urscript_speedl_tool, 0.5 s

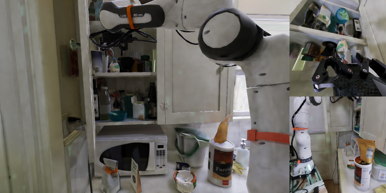R -174 -152 815, -17 66 73, -96 6 -28, 83. Camera 598, 0 10 99, 100 1 0

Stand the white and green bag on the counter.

speedl(in_tool([-0.004, 0.000, 0.066, 0.02, 0.00, 0.01]), a=5)
rq_move(14)
